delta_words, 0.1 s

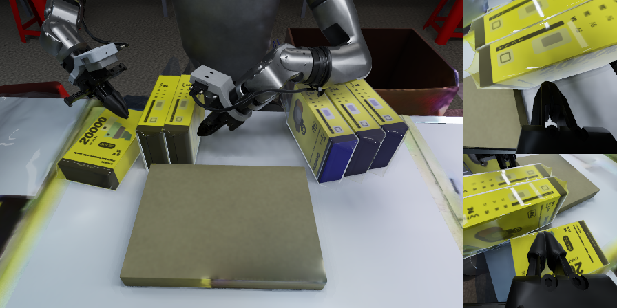R -197 351 444, 66 61 -44, -51 -7 -86, 0. L -54 382 429, -67 74 11, 35 18 92, 0. Camera 433, 0 72 69, 100 0 0

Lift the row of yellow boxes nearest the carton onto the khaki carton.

R left 54 down 1 near 5 tipnear 6 ccw 6 tipleft 6 L down 2 near 2 ccw 1 tipright 1
